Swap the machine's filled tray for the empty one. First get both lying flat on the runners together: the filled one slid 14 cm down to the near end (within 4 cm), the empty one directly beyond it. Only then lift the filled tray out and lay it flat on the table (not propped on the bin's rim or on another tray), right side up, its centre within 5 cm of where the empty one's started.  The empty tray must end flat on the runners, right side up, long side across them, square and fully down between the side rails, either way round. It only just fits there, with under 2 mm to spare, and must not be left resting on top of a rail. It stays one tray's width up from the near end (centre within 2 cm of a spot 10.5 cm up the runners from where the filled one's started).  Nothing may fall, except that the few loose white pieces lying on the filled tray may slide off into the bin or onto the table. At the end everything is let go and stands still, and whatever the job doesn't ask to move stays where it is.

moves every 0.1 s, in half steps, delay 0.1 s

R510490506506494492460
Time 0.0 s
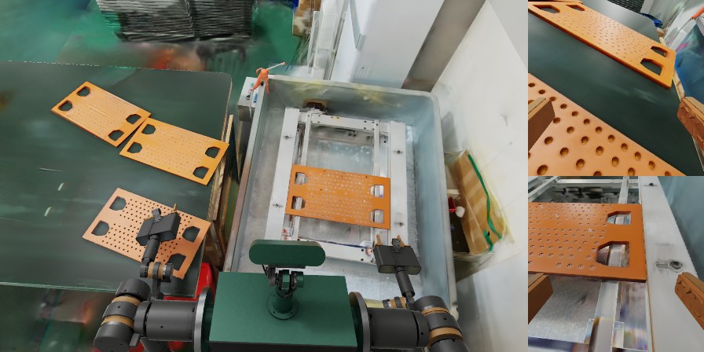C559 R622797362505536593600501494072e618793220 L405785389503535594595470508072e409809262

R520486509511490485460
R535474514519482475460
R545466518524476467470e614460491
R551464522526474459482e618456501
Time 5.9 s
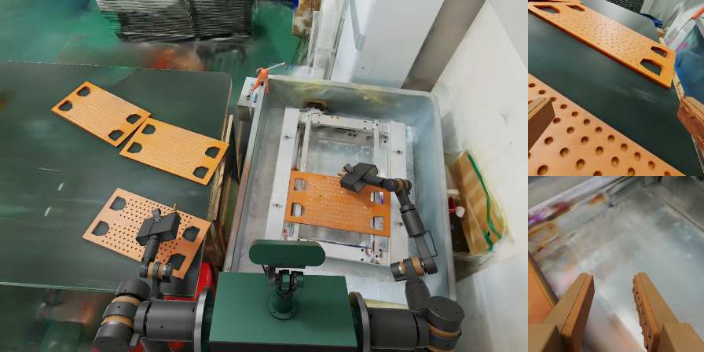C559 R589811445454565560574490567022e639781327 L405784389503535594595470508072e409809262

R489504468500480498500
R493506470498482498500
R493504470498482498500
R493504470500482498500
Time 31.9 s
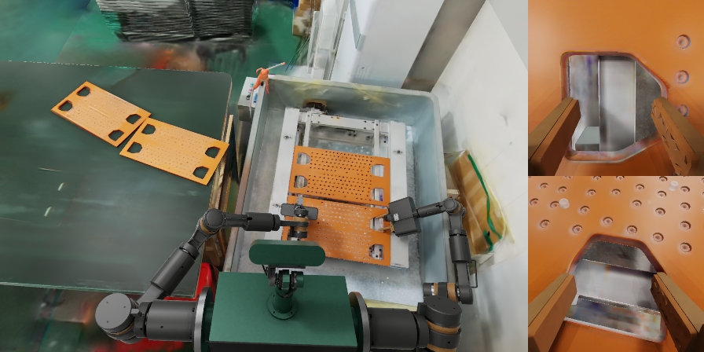C559 R621816383432573506496489599044e663781304 L537817399508589544599500483041e458736352

R500500500500500500478 L500500500500500500480
R500500500500500500482 L500500500500500500483
R500500500500500500493 L500500500500500500495
hold
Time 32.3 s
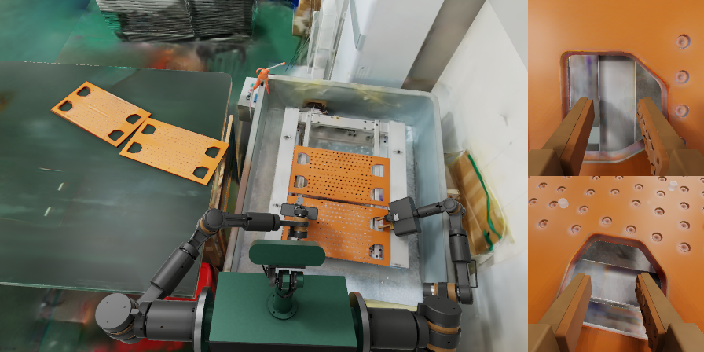C559 R621816383432573506496489599025e663781304 L537817399508589544599500483024e458736352

hold
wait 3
R500492500 L500492500
R500484498 L500484498
R500478498 L500478498
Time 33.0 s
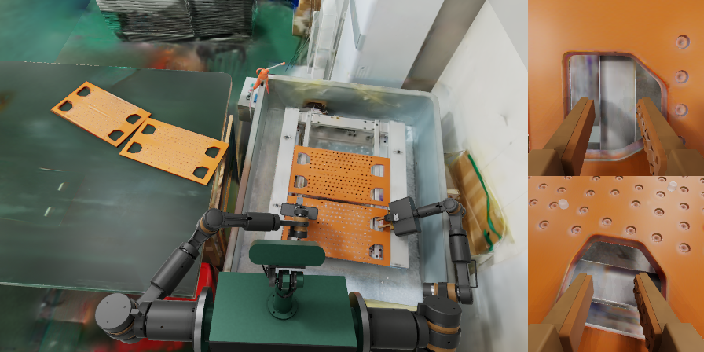C559 R621815383432573506496489599023e663781304 L537816399507589544598500483024e458735352

R500474496 L500472498
R500476498 L500474498
R500480498 L500478498
R500490498 L500490500
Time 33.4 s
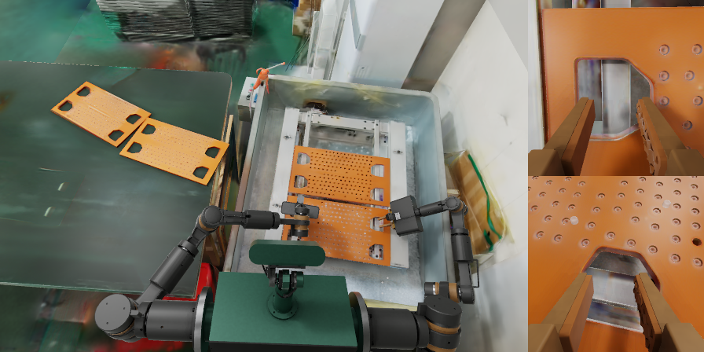C559 R621811382433574505496490599023e664780304 L537811398508589544598500482024e457732353

hold
hold
hold
R500514504 L500514504
R498528508 L500530506
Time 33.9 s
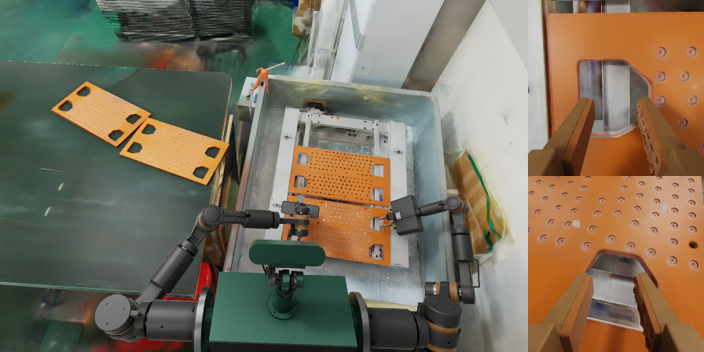C559 R621810382432574506497489599023e664780304 L537811398508589544598500482024e457732353

R498530506 L500532504
R498524502 L500526502
R500516500 L500516500
R500510500 L500510500
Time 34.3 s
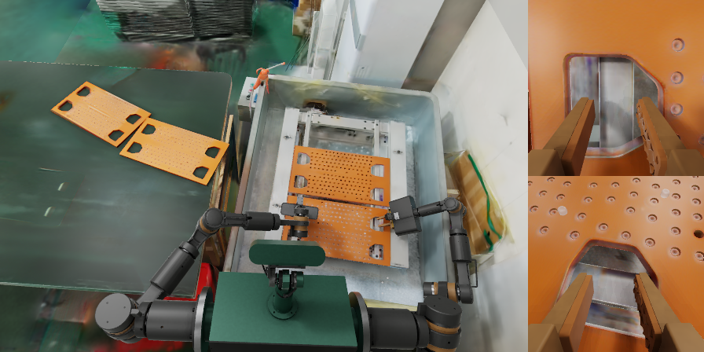C559 R621814383432573506497489599023e663781305 L537816399508590544599500483024e458735352

R500504500502498500540 L500504500500500500540
R500502500502498500540 L500502500500500500540
R500500500500500500540 L500500500500500500540
R500500502500500500529 L500500500500500500530
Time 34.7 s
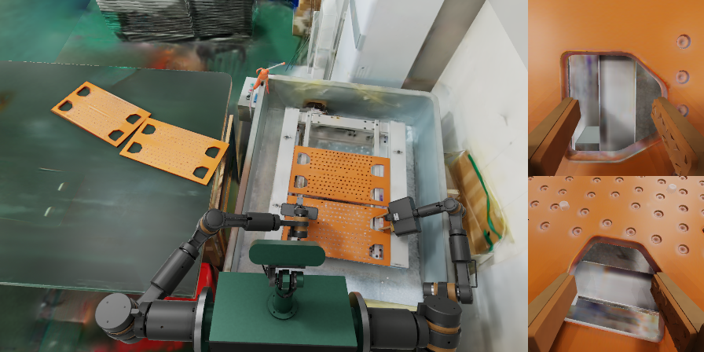C559 R621815383432573506496489599044e663781304 L537817399507589544599500483041e458736352

R500500502500500500528 L500500500500500500530
R500500500500500500528 L500500500500500500530
R500502500500500500528 L500500500500500500530
R500492500500500500528 L500494502500500500530
R498482498500500500528 L502488504500500500530
R500476498500500500528 L500480502500500500530
R500474498500500500528 L500472500500500500530
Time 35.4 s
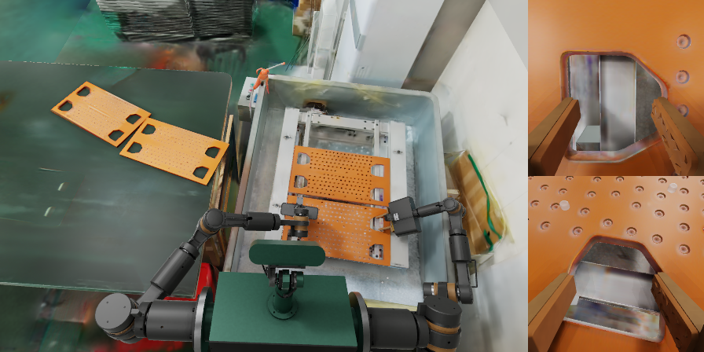C559 R621815383433574505496489599044e663781304 L537816399507590544599500483041e458735352

R500470496500500500528 L500466496500500500530
R498468496500500500528 L500460490502500500530
R498482498500500500528 L500476494502500500530
R500494500500500500528 L500492502500500500530
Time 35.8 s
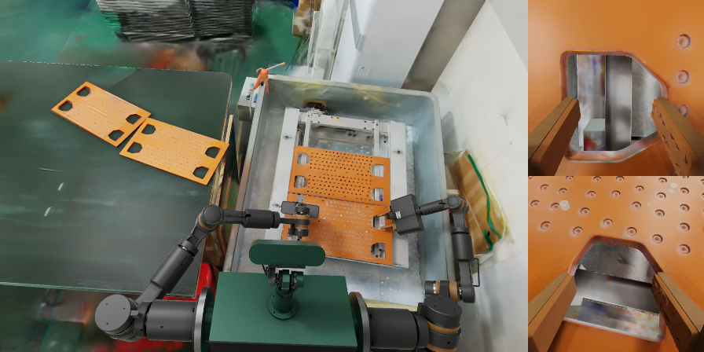C559 R621809382432574505496489599044e664780305 L537809398507590544599501484041e457731353

R500500500500500500528 L500498500500500500530
R500500500500500500528 L500498500500500500530
R500500500500500500528 L500500500500500500530
R500500500500500500528 L502500500500500500530
R500500500500500500528 L500498500500500500530
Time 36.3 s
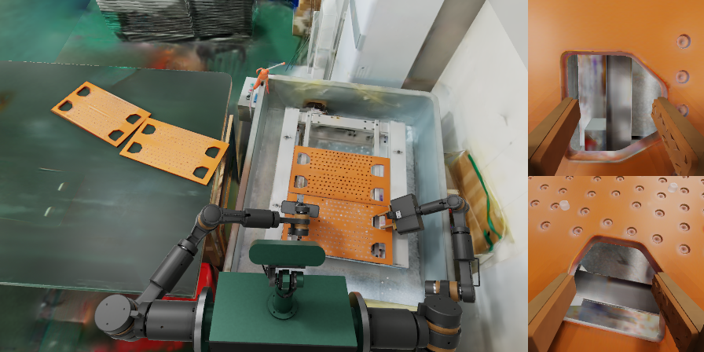C559 R621808382432574505496489599044e664780305 L537809398507590544599501483041e457731353

R500500500500500500528 L500498500500500500530
R500500500500500500528 L500500500500500500530
R504504500500500500528 L504504500500500500530
R508508500500500502528 L508506500500500500530
R510512500500500502528 L510510500500500500530
R510514500500500500528 L510512500500500500530
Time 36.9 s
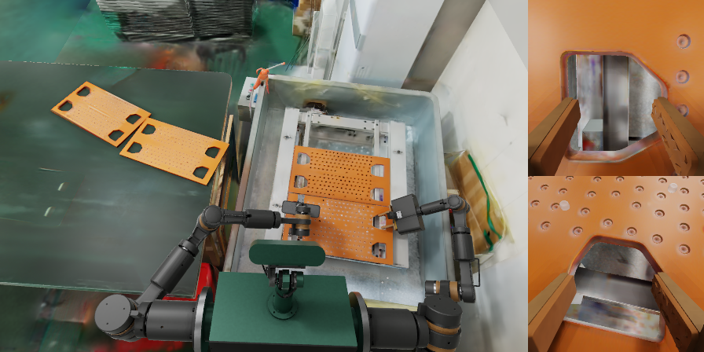C559 R622809382432573505496489599044e664780305 L538810398507589544599501483041e458731352

R506514502500500500528 L506512498500500502530
R502514502500500502528 L502510498500500502530
R500512502500500502528 L500508500500500502530
R500510502502500502528 L500506500500500502530
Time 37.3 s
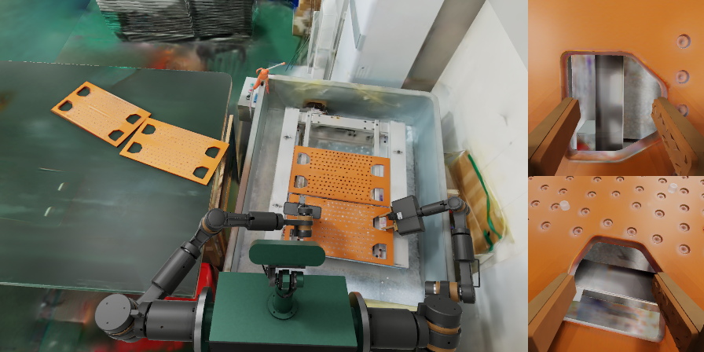C559 R623812382431573505496489599044e664780305 L539812398506590544599502484041e460733351

R500504500502500500489 L500504500500500500530
R500500500500500500489 L500502500500500500530
R500502502500500500491 L498502500500500500530
L500500498500500500530
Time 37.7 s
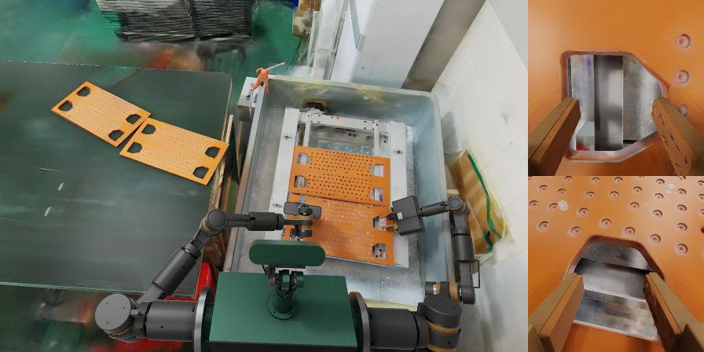C559 R623812382431572506496488599035e664780304 L539812398506589544599502483041e461733350

L500500500500500500530
L500500500500500500530
L500500500500500500530
L500500500500500500530
L500500500500500500530
R498504500 L500500500500500500530
R498510500 L500500500500500500530
R498508500 L500500500500500500530
